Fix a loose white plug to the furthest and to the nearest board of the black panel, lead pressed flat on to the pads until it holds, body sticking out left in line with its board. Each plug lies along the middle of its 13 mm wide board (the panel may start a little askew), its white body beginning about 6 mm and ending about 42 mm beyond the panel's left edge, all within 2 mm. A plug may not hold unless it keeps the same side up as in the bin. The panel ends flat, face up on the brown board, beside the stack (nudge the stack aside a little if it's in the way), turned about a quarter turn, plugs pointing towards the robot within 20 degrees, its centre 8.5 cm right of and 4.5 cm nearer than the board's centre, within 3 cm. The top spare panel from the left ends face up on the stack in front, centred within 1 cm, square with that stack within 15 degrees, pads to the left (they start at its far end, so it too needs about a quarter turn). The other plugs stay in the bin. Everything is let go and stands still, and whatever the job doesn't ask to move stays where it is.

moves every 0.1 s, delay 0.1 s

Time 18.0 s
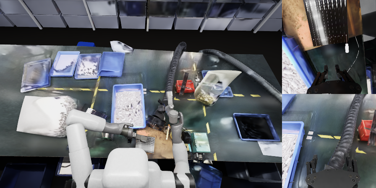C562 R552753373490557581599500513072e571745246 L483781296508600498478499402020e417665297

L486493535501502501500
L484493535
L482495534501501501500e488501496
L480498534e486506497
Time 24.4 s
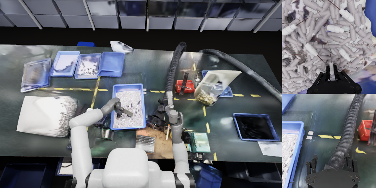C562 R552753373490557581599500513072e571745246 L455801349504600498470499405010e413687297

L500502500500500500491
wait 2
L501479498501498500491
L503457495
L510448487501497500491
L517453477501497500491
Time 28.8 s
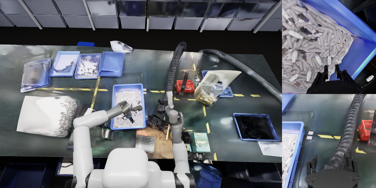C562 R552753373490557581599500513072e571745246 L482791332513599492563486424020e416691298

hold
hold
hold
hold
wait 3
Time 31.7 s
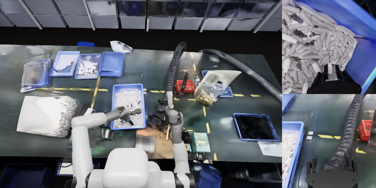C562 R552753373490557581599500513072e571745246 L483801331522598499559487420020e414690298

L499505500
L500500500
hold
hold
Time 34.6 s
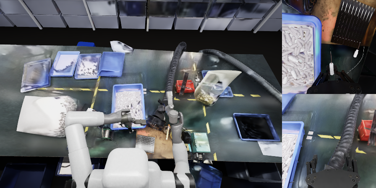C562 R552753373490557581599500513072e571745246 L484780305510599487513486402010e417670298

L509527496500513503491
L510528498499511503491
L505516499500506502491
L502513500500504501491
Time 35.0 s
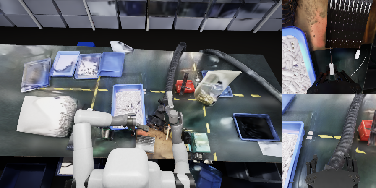C562 R552753373490557581599500513072e571745246 L487788304505599487499487401010e425672300

L501515502500504501491
L501516500499504501491
L500513500500503501491e501515501
L500510500500503501491e498515501
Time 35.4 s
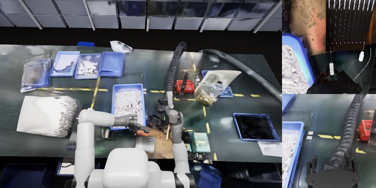C562 R552753373490557581599500513072e571745246 L488794304502599487493487401010e429675301

L502508499
L501507502500501500491
L501507503501502500491
L500508505501502500491
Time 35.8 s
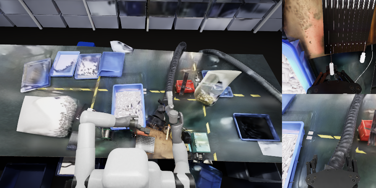C562 R552753373490557581599500513072e571745246 L489797303502599485490485402010e430679301

L498507506e498510500
L497505508e496509500
L497503509
L496501510
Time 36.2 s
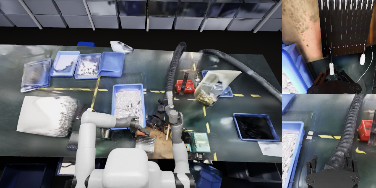C562 R552753373490557581599500513072e571745246 L489799302502599484488484402010e430681301

L496501510
L496501510
L496501510
L496501510
L496501510
L497502513503501501491
L497503515503501502491
L500500500500500500491
L500500500500500500491
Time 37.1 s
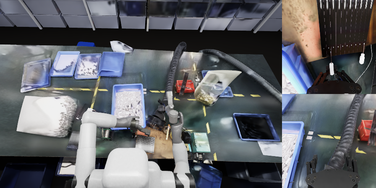C562 R552753373490557581599500513072e571745246 L489799302500599483487483402010e431681301

L499499501
hold
L499495501
L500490501
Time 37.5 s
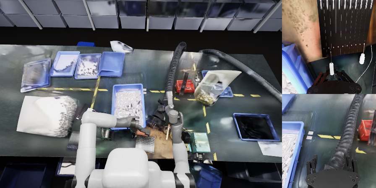C562 R552753373490557581599500513072e571745246 L489799302500599483487484402010e431681301

L500492501
L500496501
hold
hold
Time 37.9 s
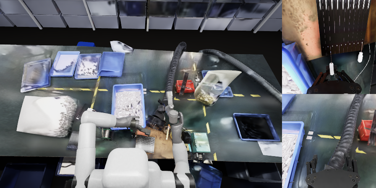C562 R552753373490557581599500513072e571745246 L489797301500599483487483402010e430680301

L500499502
L500499502
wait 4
L501501503
L502503505501501500491
L502504506502502501491
L501505505
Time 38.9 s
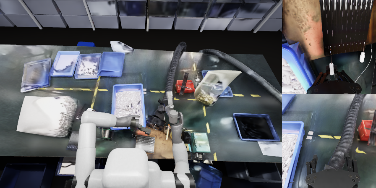C562 R552753373490557581599500513072e571745246 L490797303500599484486484402010e431680301

L501505507502502501491
L500505509503502501491e500508500
L499504510e497508500
L499503509
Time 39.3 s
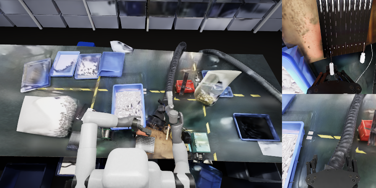C562 R552753373490557581599500513072e571745246 L491798303499599484484484403010e432681302

L497503510
L497503510
L497502510
L497502510
L497502510
L497502510
L496504512503499500491
L496506514504499500491
L500500500500500500491
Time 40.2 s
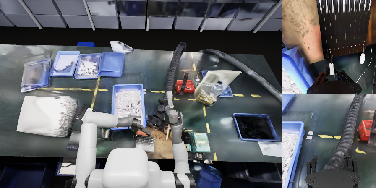C562 R552753373490557581599500513072e571745246 L491798302500599483484483403010e432682301

L500500500
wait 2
L500496501
L500491501
L500492500
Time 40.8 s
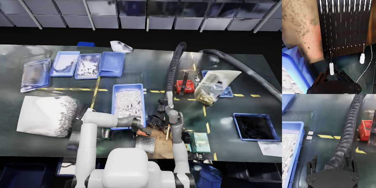C562 R552753373490557581599500513072e571745246 L491796303499599484484484403010e432682301

L500497499
hold
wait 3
L499503500502500499491
L499506501504500499491
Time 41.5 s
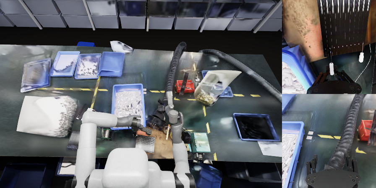C562 R552753373490557581599500513072e571745246 L491796303500599485484485402010e431681301

L499505500503500500491
L499505500504500500491
L499507501505500499491
L499506500503500500491
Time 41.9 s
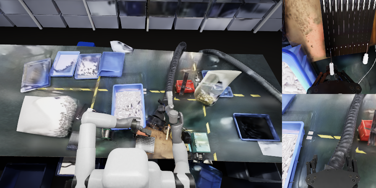C562 R552753373490557581599500513072e571745246 L491798304501600492484492402010e430682301

L498506502504500500491
L500500500500500500491
L500500500500500500491
L501500503
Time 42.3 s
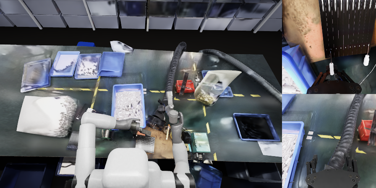C562 R552753373490557581599500513072e571745246 L491798304501600493484493402010e429684301

hold
L500496500
L500491500
L500493501
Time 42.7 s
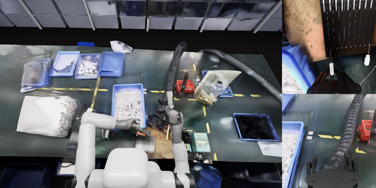C562 R552753373490557581599500513072e571745246 L491798304501600494484494402010e429683301

L501497501
hold
hold
L494501486501500499491
L489503472502500498491
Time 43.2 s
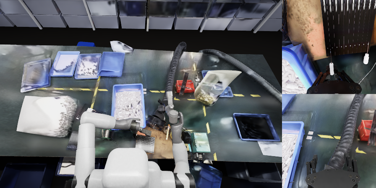C562 R552753373490557581599500513072e571745246 L490796303501600496484496401010e426683301

L491503475
L493504475499500497491
L491506472501500497491e486504496
L492505474e495498499
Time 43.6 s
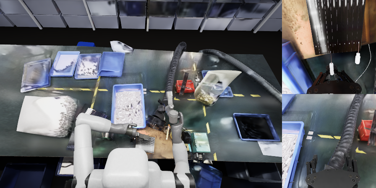C562 R552753373490557581599500513072e571745246 L487797294505600497484498401010e420685300

L494507481501501499491
L496509484502500498491
L496513475500500498491
L497514477e499512498
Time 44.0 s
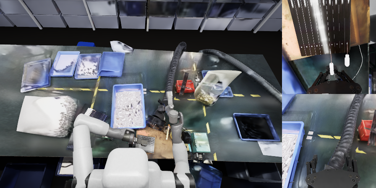C562 R552753373490557581599500513072e571745246 L484801286508600499484501401010e417688299

L498510480499499499491e502507500
L499504484499498500491
L501501486500496500491
L502501485500494500491
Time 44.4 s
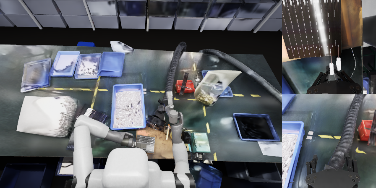C562 R552753373490557581599500513072e571745246 L484803280508600500488501401010e417692298

L503501485499493500491
L503501486499494500491e505503501
L503501488499496499491e507498503
L500501494
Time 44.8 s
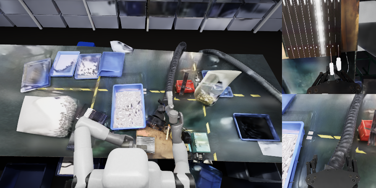C562 R552753373490557581599500513072e571745246 L485803275509600500497500400010e417695297

L500501495500498500491
L500501493500496501491
L501501490499496500491
L502501489499497500491e504502501
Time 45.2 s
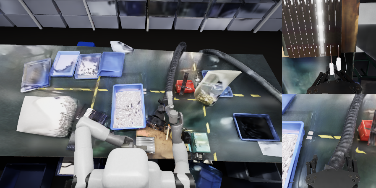C562 R552753373490557581599500513072e571745246 L485803273508600501501501400010e418696297

L501501493e505499502
L500500497
L499501498
hold
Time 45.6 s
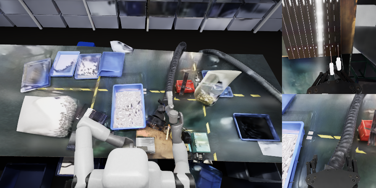C562 R552753373490557581599500513072e571745246 L485803272508600500503500400010e418695298

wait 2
L499492512498500501491
L499482524495500502491
L502485540496499502491
L503494541497499501491
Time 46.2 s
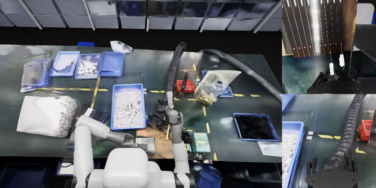C562 R552753373490557581599500513072e571745246 L485799278506600493502493400010e419690299

L503498535498499501491e513479506
L502498521e514482505
L500499518500500502491
L500501515498500502491
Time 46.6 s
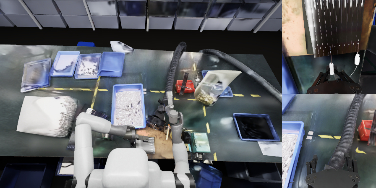C562 R552753373490557581599500513072e571745246 L486798287504599489503489401010e422684300

L501500518
L500500515499500500491
L500500511
L500500510499500501491
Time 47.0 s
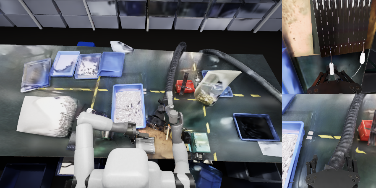C562 R552753373490557581599500513072e571745246 L486799293503599488503488401010e425682301

L501500508e508494502
L501500510
L500499510
L501500507500500500491
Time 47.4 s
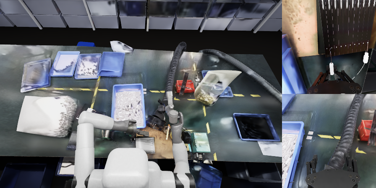C562 R552753373490557581599500513072e571745246 L486799295502599487503487401010e426681301

L501500504
L501500502
hold
hold
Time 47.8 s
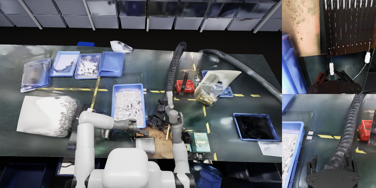C562 R552753373490557581599500513072e571745246 L486799297502599486503486401010e427680301

L500502500500499501491
L500505500499498502491
L501504499
L501504499
L501505499
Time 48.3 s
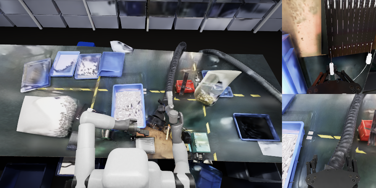C562 R552753373490557581599500513072e571745246 L487800297501599486505486401010e428682301

L500505499
L500505499
L500504499
L500503499
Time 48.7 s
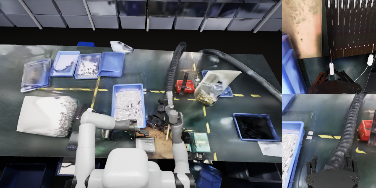C562 R552753373490557581599500513072e571745246 L487802297501599486505486401010e429683301

L500503499
L500503500
L500503500
L500503500
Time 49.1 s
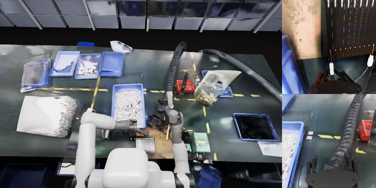C562 R552753373490557581599500513072e571745246 L487803297501599486505486401010e429683301

L500504500
L500504499e498507499
L500503500e497507499
L501503499
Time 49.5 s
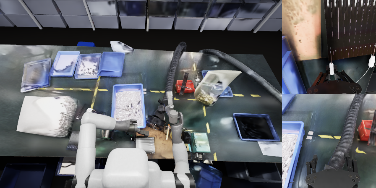C562 R552753373490557581599500513072e571745246 L486804297500599486504486401010e429684301

L500500500
L500500500
hold
hold
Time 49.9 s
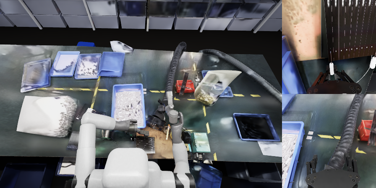C562 R552753373490557581599500513072e571745246 L486804297500599486504486401010e428685301

L500495500
L500490500
L501492500
L501497501
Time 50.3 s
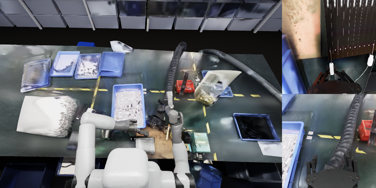C562 R552753373490557581599500513072e571745246 L486802296500599486504486401010e428684301

hold
hold
L500496501
L500493501
L501494501
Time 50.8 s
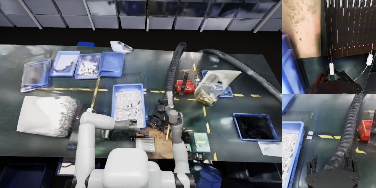C562 R552753373490557581599500513072e571745246 L486801297500599486504486401010e428683301

L501497500503500500491
L500499500505500501491
L501500498505501501491
L501500498505501500491
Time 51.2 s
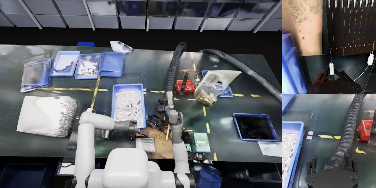C562 R552753373490557581599500513072e571745246 L486800297500600491504491400010e427683301

L501500497505500500491e502497501
L500500497505500500491e504496501
L500502499503501501491
L500504499
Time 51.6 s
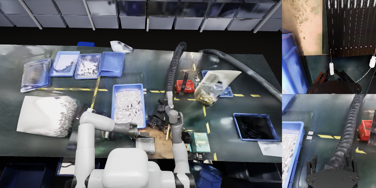C562 R552753373490557581599500513072e571745246 L487800297500600498504499400010e428683301

L500505500
L499505499
L500504499
L500503499
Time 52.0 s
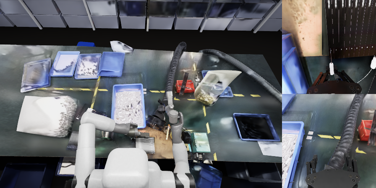C562 R552753373490557581599500513072e571745246 L487802297499600499504499400010e428683301

L500503499
L500504499
L500504500
L500504500
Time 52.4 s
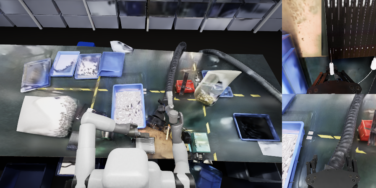C562 R552753373490557581599500513072e571745246 L487802297499600499504499400010e429684301

L500503499
L500503499
L500504499
L500504499
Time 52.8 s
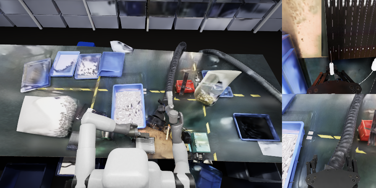C562 R552753373490557581599500513072e571745246 L487804297499600499504499400010e429685301

L500504499
L500503500
L500499500
L500500500
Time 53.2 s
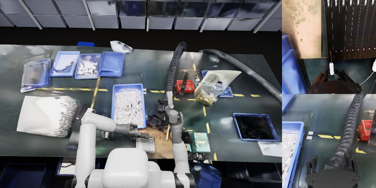C562 R552753373490557581599500513072e571745246 L487804297499600498504498400010e429685301

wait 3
L500498500
L500495500
L500493500
L500493500
L500495500
L500498501
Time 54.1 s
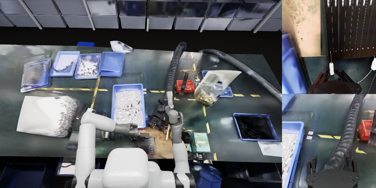C562 R552753373490557581599500513072e571745246 L486802296499600498504498400010e429684301

hold
hold
R500500500500500500460 L501502501500500499514
R500500500500500500460 L501505501500500499512
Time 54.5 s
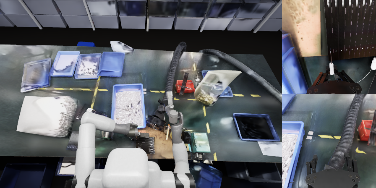C562 R552753373490557581599500513060e571745246 L487802297500600499503499400012e428684301

R500500500500500500472 L499504500500499500509
R500500500500500500491 L498501498
L499491499
L500483499
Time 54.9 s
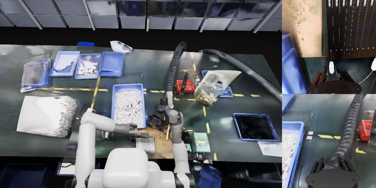C562 R552753373490557581599500513033e571744246 L486802296499600498504498400020e426683301

Re508497500 L498476502498493496500
Re510497501 L493474502496486492500
L491473505497483491500
L492472503497483491500
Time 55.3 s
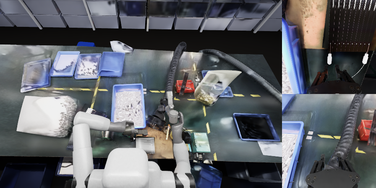C562 R552753373490557581599499513033e573744246 L484792297508599494520492402020e416678298

L492473504496484491500
L492475506496484491500
L492478509496483491500
Re510496501 L492481512496483491500
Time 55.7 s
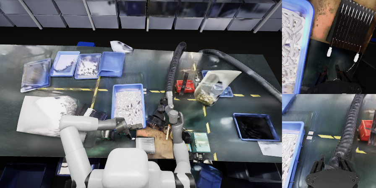C562 R552753373490557581599500513033e574744246 L480782298523597491542482411020e401675292

Re511496501 L493485517496483491500
L493488520496483491500
L493492525496483491500
L493495527496483491500
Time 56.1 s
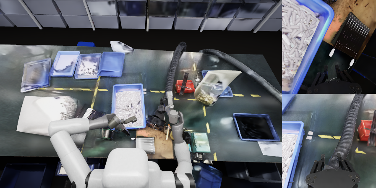C562 R552753373490557581599499513033e576743246 L478777306537592492559470425020e391675285

L493497528496483491500
Re510495501 L493498528496482491500
Re512495501 L493498529496482492500
L492498528496483492500
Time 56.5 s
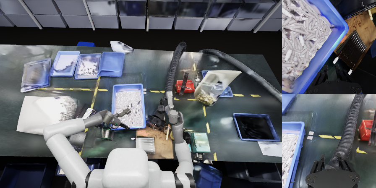C562 R552753373489557581599500513033e577742246 L476776316549587496570459441020e387678282

L493498528496483491500e492514491
L492499528495483491500e493515492
L492499528495483491500
Re511494501 L492499528496483491500
